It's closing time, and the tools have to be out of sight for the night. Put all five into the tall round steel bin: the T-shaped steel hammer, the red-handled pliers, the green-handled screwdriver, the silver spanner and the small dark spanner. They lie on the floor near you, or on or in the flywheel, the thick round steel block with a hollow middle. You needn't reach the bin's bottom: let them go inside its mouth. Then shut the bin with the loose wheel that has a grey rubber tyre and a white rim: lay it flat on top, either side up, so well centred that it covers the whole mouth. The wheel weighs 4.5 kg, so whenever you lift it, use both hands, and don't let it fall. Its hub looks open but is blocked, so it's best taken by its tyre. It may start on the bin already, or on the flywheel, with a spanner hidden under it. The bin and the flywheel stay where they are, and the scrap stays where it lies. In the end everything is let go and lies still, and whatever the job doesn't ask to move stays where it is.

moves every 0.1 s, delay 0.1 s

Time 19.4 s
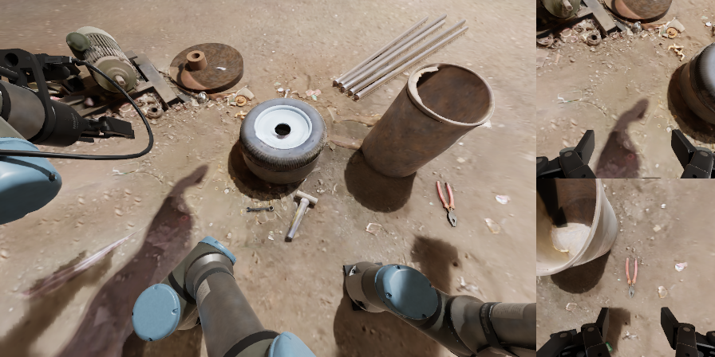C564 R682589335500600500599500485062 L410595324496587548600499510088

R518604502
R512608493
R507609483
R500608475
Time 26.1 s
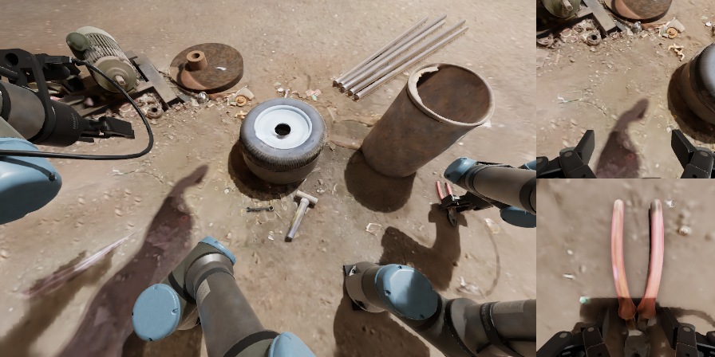C564 R681696311500600500599500485062 L410595324496587548600499510088

R500499500500500500460
R500500500500500500460
R500500499500500500460
R500500501500500500463
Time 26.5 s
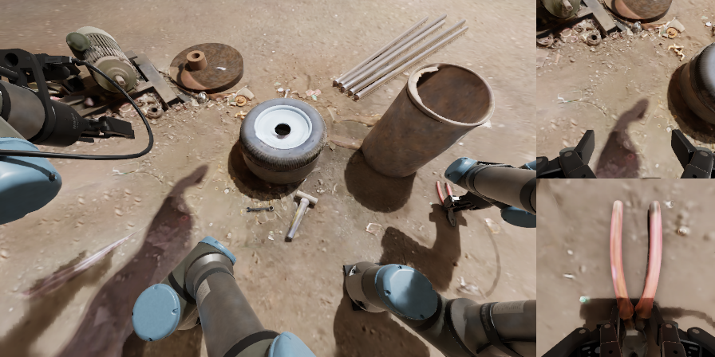C564 R681695311500600500599500485037 L410595324496587548600499510088

R500500500500500500463
R500500500500500500463
hold
hold
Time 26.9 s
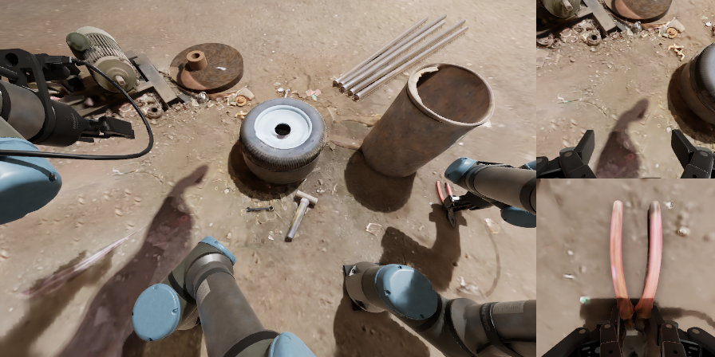C564 R681695311500600500599500485037 L410595324496587548600499510088

hold
hold
R499488500
R499476500
R499454503501501500490
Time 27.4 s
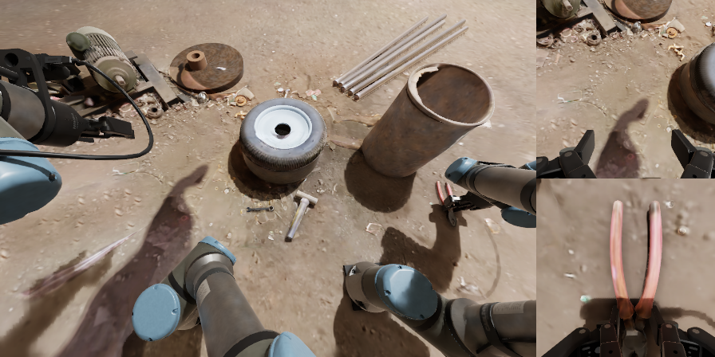C564 R680693311500600500599500485037 L410595324496587548600499510088

R499442505502503499490
R497432507503504499490
R496432507503505499490
R496432509503506499490
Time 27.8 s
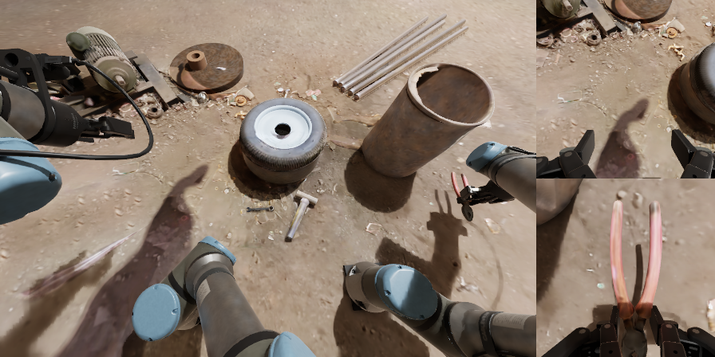C564 R680673312500600502598500481037 L410595324496587548600499510088

R496433509503506499490
R496433509503506499490
R495433508503505500490
R495433509503506499490
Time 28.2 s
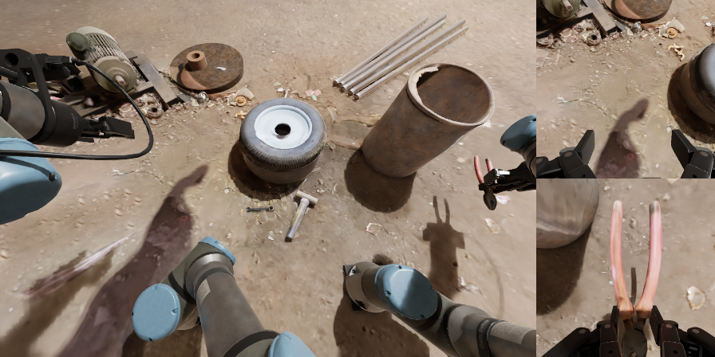C564 R678649315502600505597500474037 L410595324496587548600499510088

R494433510503506499490
R491435516503506499490
R488436520503506499490
R483441528504506499490
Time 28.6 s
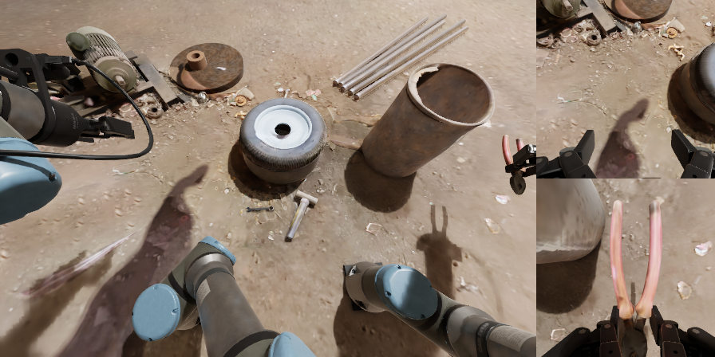C564 R676626320503600508594500467037 L410595324496587548600499510088

R481443531504507499490
R477450538503506499490
R475453541503506500490
R472460546503506500490
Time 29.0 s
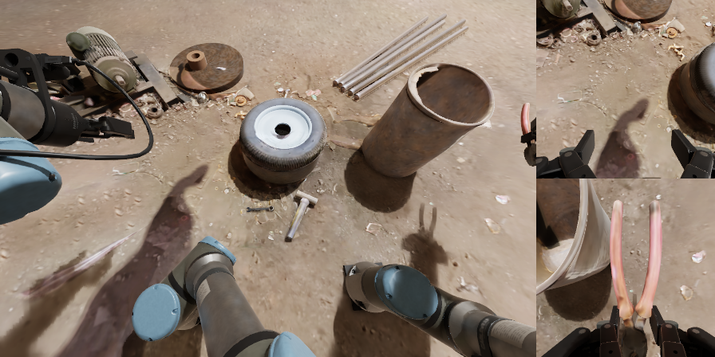C564 R669606331505599513591501460037 L410595324496587548600499510088

R472462547503506500490
R470464549503506499490
R471464548503506499490
R470464548503506499490
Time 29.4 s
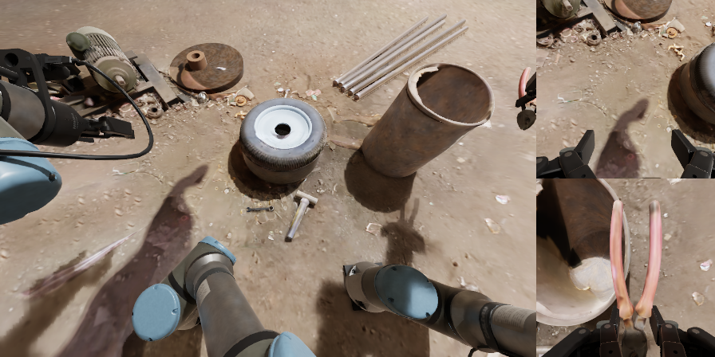C564 R658592348506599516588502453037 L410595324496587548600499510088

R470464549502506499490
R481478532501503499490
R492491514
hold
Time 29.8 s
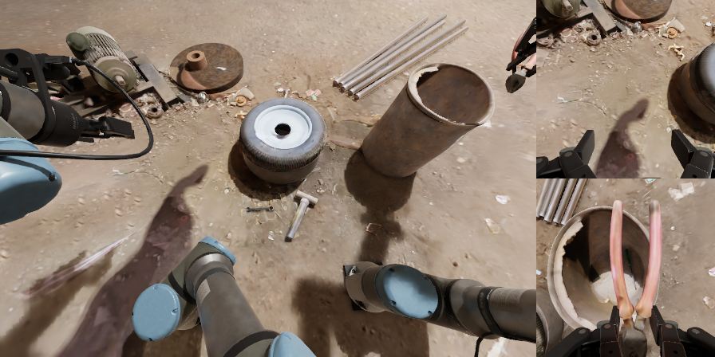C564 R649582362508598518585502448037 L410595324496587548600499510088

hold
hold
R496529513497500502490
R486596535490500505490
R474659544483500508490
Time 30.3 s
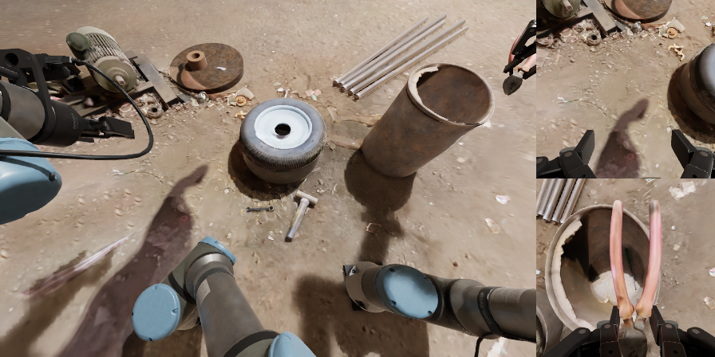C564 R649588364507598516585502448037 L410595324496587548600499510088

R479621529487500506490
R484584512491500504490
R494530504497500501490
R495525502497500501490
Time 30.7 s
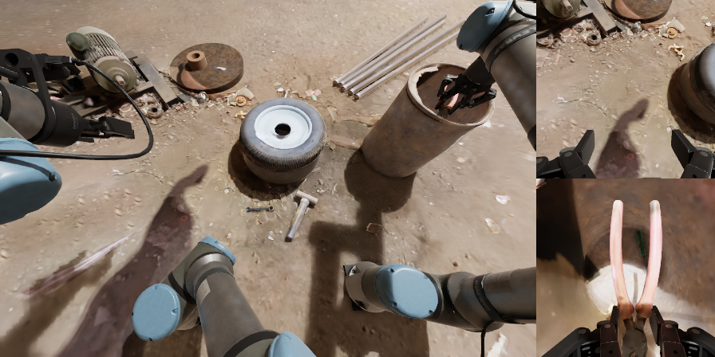C564 R642627374501600501585500448037 L410595324496587548600499510088

hold
hold
hold
hold
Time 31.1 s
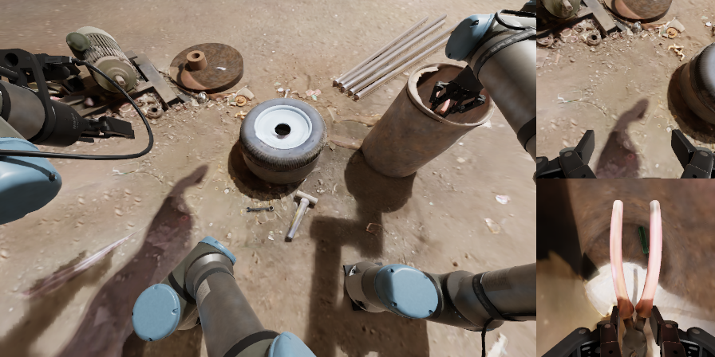C564 R642630374500600500585500448037 L410595324496587548600499510088

R500500500500500500516
R500499500500500500516
R500498500500500500516
R500498500500500500510
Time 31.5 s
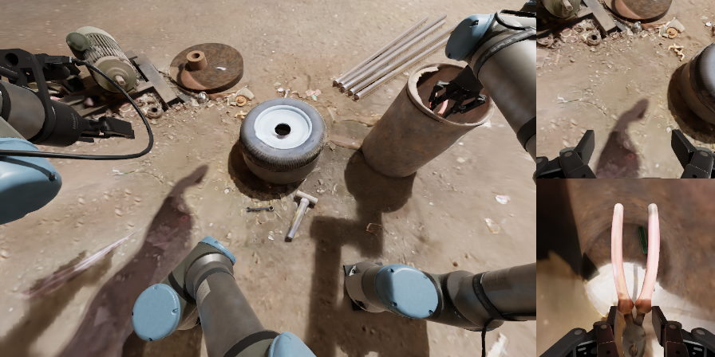C564 R642630374500600500585500448048 L410595324496587548600499510088

R501490497
R503482495502500499500
R506464490504500498500
R508453487506500497500
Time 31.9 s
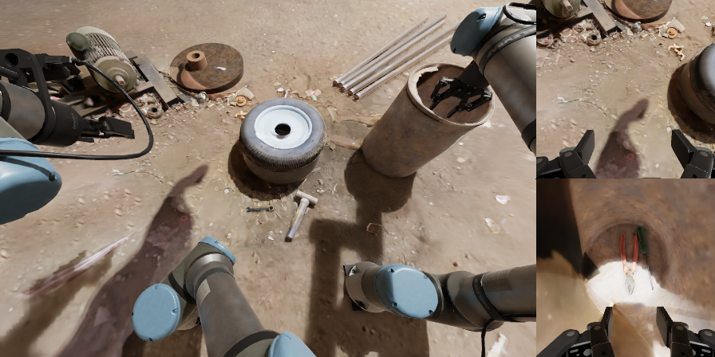C564 R642626373501600501585500448053 L410595324496587548600499510088

R505446481505500498500
R502447476505499498500
R493454467502498499500
R487459462499497500500
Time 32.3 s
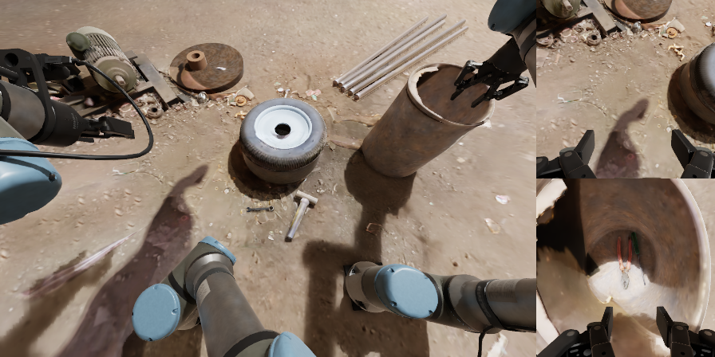C564 R644608366503600507585501448053 L410595324496587548600499510088

R480465458497497501500
R479466457497496502500
R478468455497496501500
R478468456497496501500
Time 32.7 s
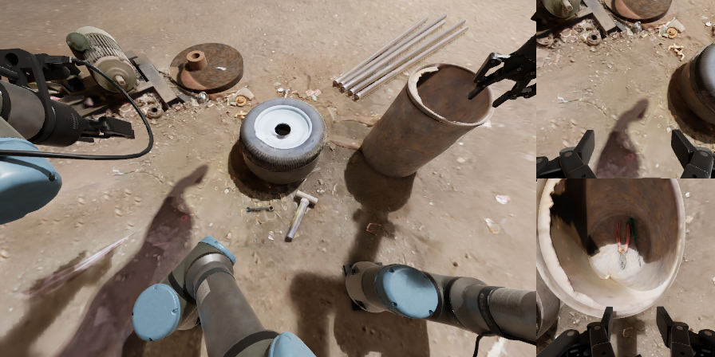C564 R637595352502600504587500451053 L410595324496587548600499510088

R478468456497496501500
R479468456497496502500
R486480472498498501500
R494491488
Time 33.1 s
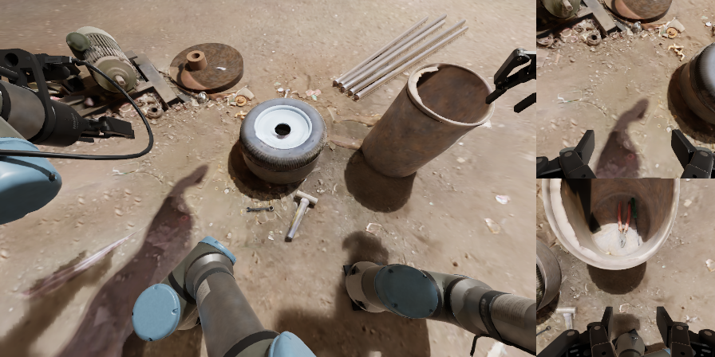C564 R630584336500600500590500455053 L410595324496587548600499510088

R499500500
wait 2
R497503502
R487512510
R471526522
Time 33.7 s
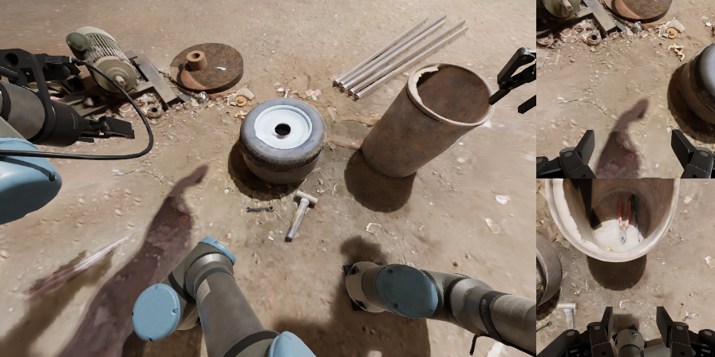C564 R628584335500600500590500455053 L410595324496587548600499510088

R453542532
R437555536
R421567533
R408576526
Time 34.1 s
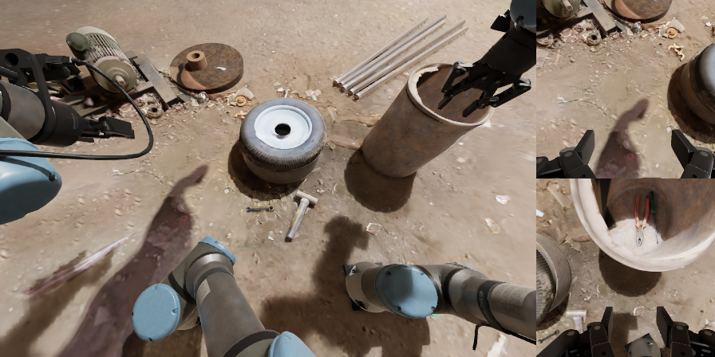C564 R611599346500600500590500455053 L410595324496587548600499510088

R398584514
R393589499
R393591482
R399591466
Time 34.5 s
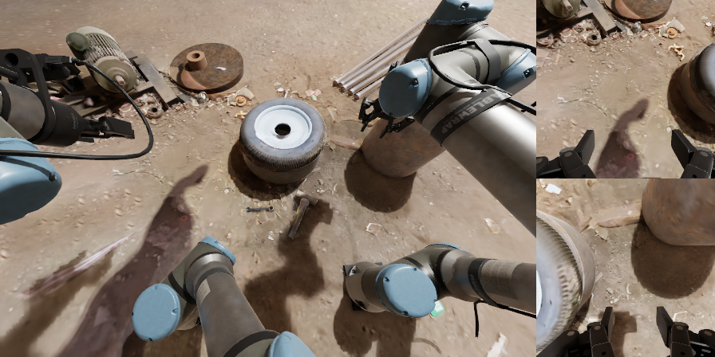C564 R575630350500600500590500455053 L410595324496587548600499510088

R410588452
R423583442
R439575437
R454566437
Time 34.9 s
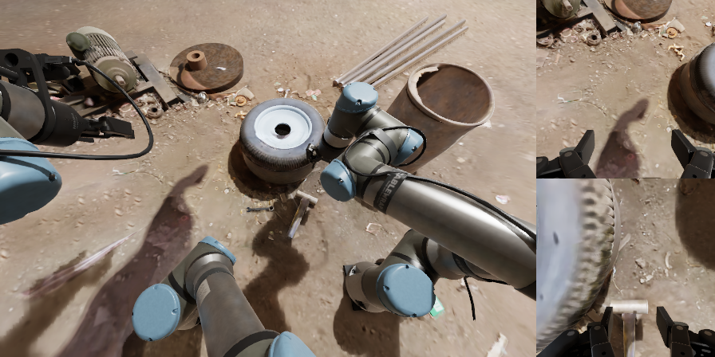C564 R543661333500600500590500455053 L410595324496587548600499510088

R469556442
R480544450
R489532462
R494519477
